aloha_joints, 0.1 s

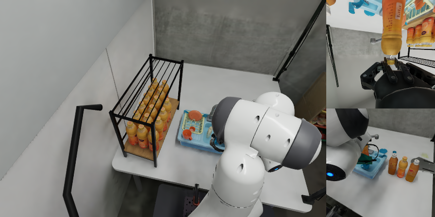R joints 33 11 -65 -152 125 107 -153, 534 -128 363, 93 34 -17, -34 94 1, 32. Camera -149 173 1152, 65 9 -76, 13 -99 0
[0.577, 0.195, -1.136, -2.649, 2.182, 1.862, -2.669, 0.36]

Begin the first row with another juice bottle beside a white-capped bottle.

[0.533, 0.241, -1.196, -2.655, 2.142, 1.758, -2.666, 0.00]
